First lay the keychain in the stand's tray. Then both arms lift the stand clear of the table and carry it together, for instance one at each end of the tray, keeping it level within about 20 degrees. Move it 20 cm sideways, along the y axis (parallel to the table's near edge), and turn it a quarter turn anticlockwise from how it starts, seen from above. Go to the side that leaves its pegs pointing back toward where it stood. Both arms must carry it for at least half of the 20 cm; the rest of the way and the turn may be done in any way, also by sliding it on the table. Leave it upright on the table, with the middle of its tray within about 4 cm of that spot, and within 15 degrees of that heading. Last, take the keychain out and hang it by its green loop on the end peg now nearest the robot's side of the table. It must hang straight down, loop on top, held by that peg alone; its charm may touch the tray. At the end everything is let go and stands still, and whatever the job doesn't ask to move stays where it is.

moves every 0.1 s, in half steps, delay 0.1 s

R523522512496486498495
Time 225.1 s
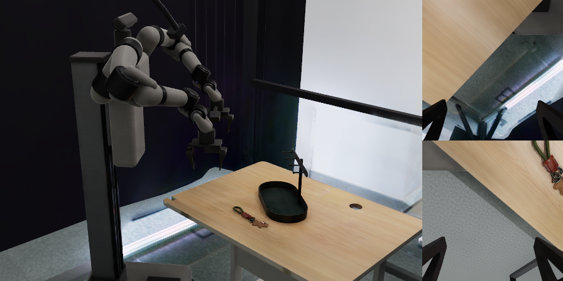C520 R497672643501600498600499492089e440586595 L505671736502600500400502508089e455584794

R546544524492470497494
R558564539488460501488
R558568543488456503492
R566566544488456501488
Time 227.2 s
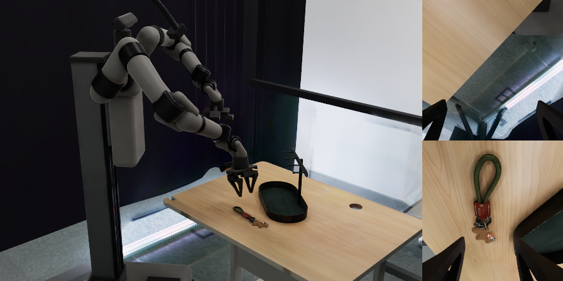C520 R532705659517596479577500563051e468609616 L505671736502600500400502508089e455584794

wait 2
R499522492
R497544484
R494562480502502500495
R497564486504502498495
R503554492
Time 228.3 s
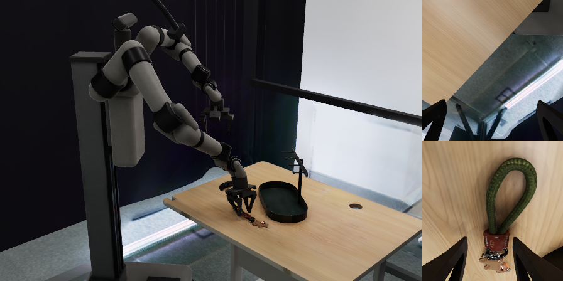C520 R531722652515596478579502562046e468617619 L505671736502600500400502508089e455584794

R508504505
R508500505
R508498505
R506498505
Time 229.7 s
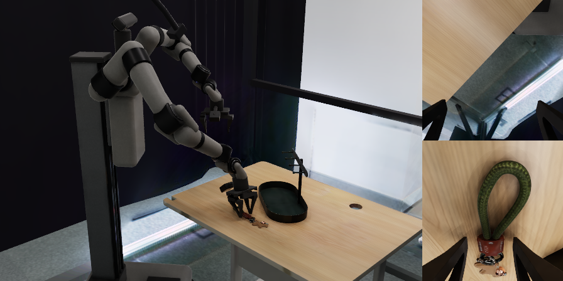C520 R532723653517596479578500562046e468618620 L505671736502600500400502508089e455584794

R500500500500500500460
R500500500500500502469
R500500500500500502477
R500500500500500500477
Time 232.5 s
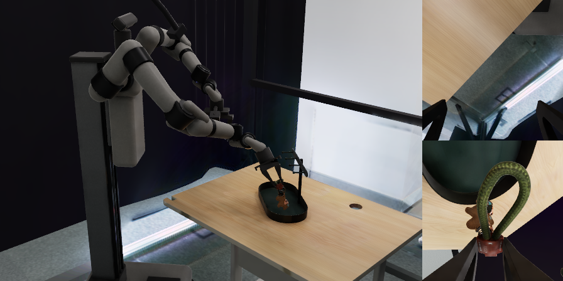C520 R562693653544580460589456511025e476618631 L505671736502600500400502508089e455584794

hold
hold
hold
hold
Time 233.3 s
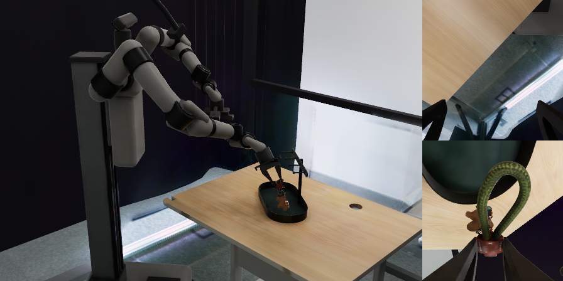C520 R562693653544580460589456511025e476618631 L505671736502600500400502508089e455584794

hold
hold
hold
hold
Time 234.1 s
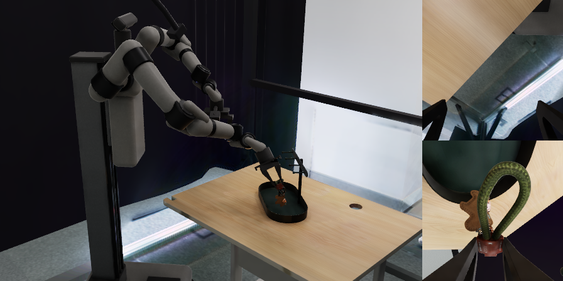C520 R562693653544580460589456511025e476619631 L505671736502600500400502508089e455584794

hold
hold
hold
hold
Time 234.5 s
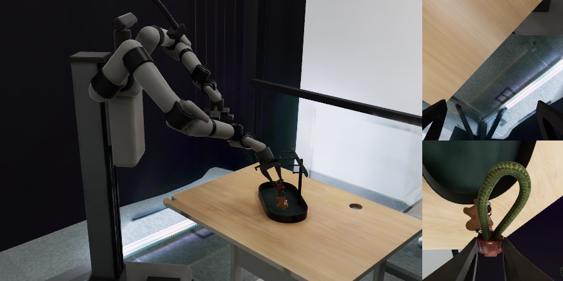C520 R562693653544580460589456511025e476619631 L505671736502600500400502508089e455584794

hold
hold
hold
hold
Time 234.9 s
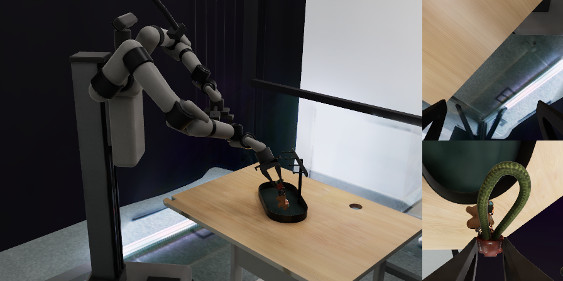C520 R562693653544580460589456511025e476619631 L505671736502600500400502508089e455584794

hold
hold
hold
hold
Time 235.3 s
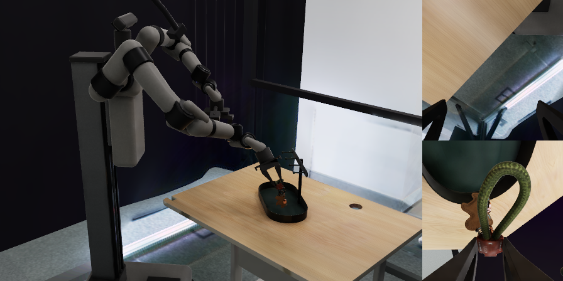C520 R562693653544580460589456511025e475619632 L505671736502600500400502508089e455584794

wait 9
R498516502 L537492485492498501500
R496534504500502498490 L572484470486496501500
R493544515506500501490 L599478457482496500500
R492542525510496505490 L594480446478496504500
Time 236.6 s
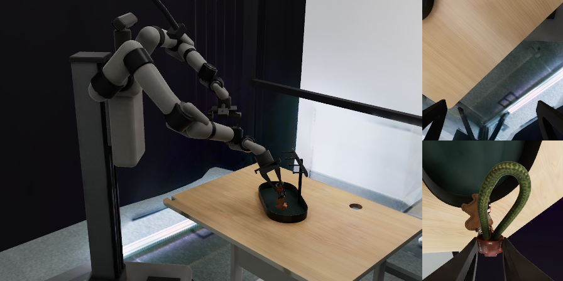C520 R561698653544580460589456510025e475621633 L518667732504600493400504505089e460587792

R493528541515492509490 L598482445476496504500
R492518551519490510490 L600480445478496504500
R494514565523488512490 L598488445478496504500e556534455
R494516571523488516490 L597492441476498504500
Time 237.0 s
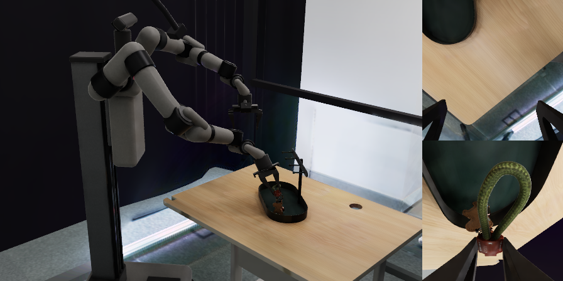C520 R561702661542586471591460511025e475624635 L540664723503598479400503499089e470594785

R493530563514492517490 L599504441476496502481
R495538561505496516490 L603510441478496500481
R493546555502498520490 L597524439478498504474
R491548553500496524490 L595528440478498506486
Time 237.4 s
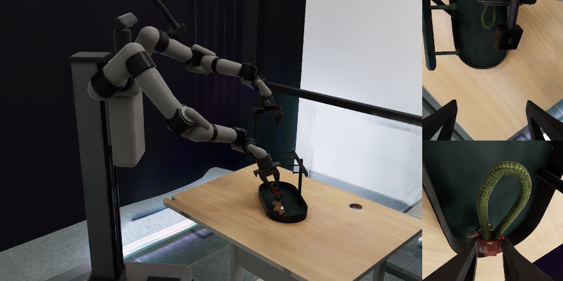C520 R562710673534591477594468514025e477626644 L564666713504593463400502494058e482603770

R489536553500496524490 L593522440478498502476
R489524555500498520490 L587518438478498502485
R487518555499498516490 L562516449484500503488
R487518555501498516490 L536512457488500503500
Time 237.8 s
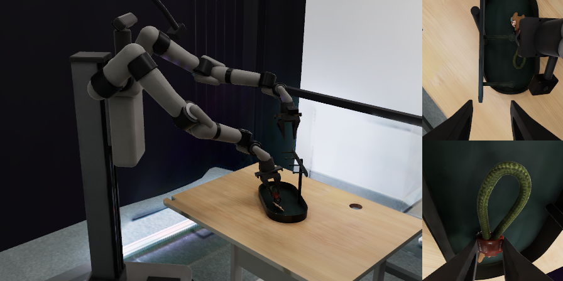C520 R562714680527593476596476516025e479625656 L579670708505588454401500490037e489608756

R486522549501498514490 L515500469494502501500
R486524543501500512490 L504492480
R485526537503500510490 L497498494
R485526531503500508490
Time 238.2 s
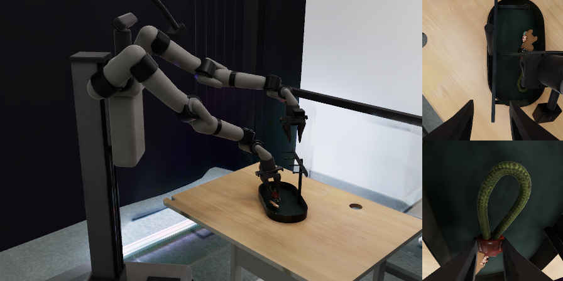C520 R562718686522594476597481515025e480625667 L582669703505587451400500490035e492607748

R486522523
R483520515503500506490
R487510513503500508490
R493502509503500506490
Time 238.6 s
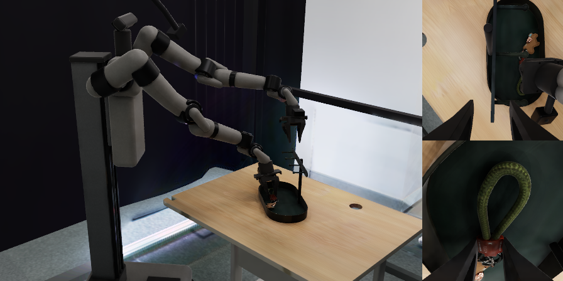C520 R561721688523594476597481516025e479628670 L582669703505587451400500491035e492607748

R493500509
R492500505
R494500501
R494500501
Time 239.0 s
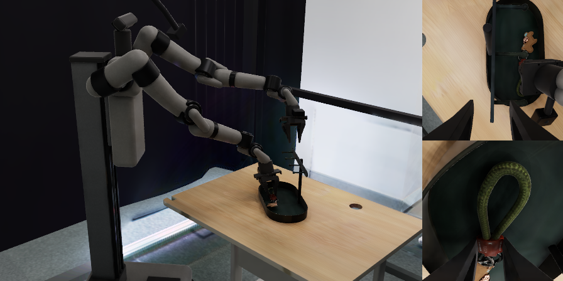C520 R561721689522595476597481516025e479628670 L581670703504587451400500491035e492607748

R492500503
R496500502
hold
hold
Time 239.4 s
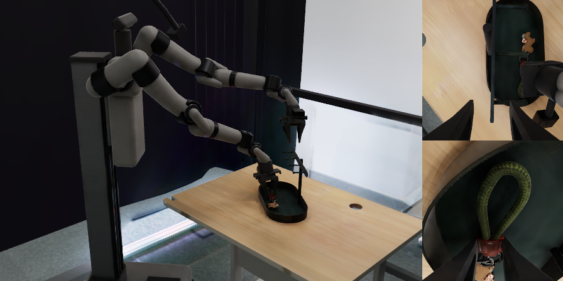C520 R560721689521595477597483516025e479628670 L581670703504587451400500491035e492607748

hold
hold
hold
R498500500500500500506
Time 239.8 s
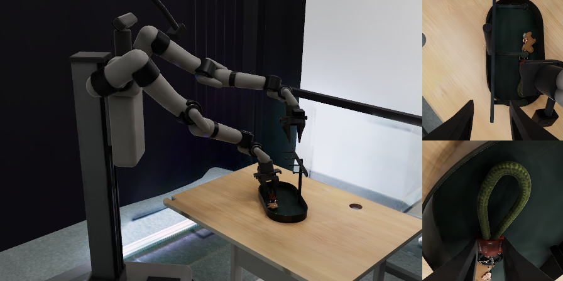C520 R560721689521595477597483516025e479628670 L581670703504587451400500491035e492607748

hold
hold
R501500494
R502500496
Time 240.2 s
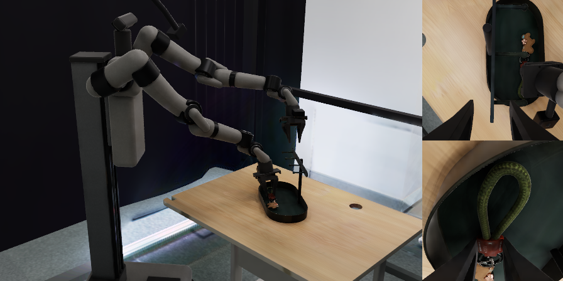C520 R559721690520595478597483516025e479628670 L581670703504587451400500491035e492607748

R500492498498500500516
R498482502498500500516
R489462509500500502512
R483448508500502504500
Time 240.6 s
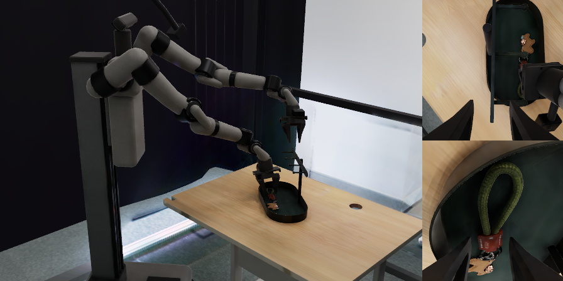C520 R557718692518596478598485516039e480625668 L581670703504587451400500491035e492607748

R472448496501504512500
R460454497502506522500
R459476495502506522496
R466490497502504518500
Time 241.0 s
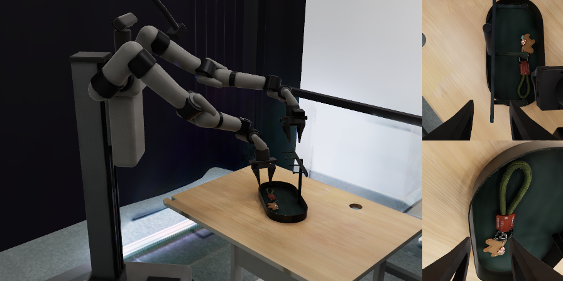C520 R551709693508597479599495513039e481620662 L581670703504587451400500491035e492607748

R480498498501502510500
R490502501
R496502502
R496500502
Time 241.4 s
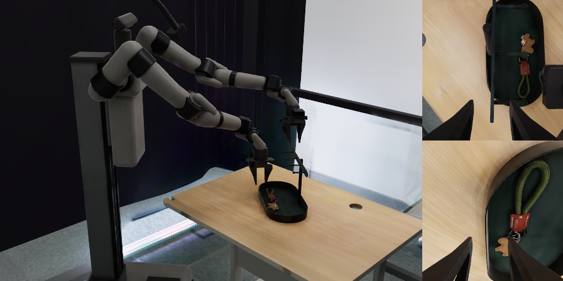C520 R549709693503598479599499512036e482619660 L581670703504587451400500491035e492607748

R496502502
R494502503
R496500502
R496500502
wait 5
R498518496500500500494 L501516488
R495538492500502500494 L502534476500502500500
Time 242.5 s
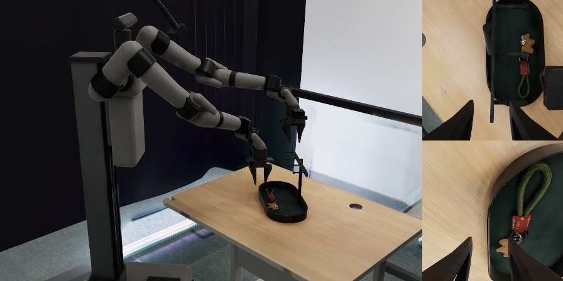C520 R548710693503598479599500512033e481620661 L582670703504588452400500491035e492608746

R497548490500502498492 L501544464498502500493
R502546496 L499548460498500500493
R512528505501498494500 L501540466498500498492
R513516509501498494500 L502534472
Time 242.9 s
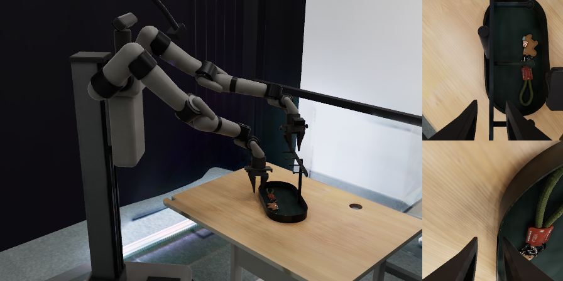C520 R546718690499597478599503510025e480622663 L582679698503587452400500493027e493610740

R513506509501498494500 L502524480
R511502507501496494500 L500518482
R512502503501498494500 L499510488
R512500503501498494500 L495506492
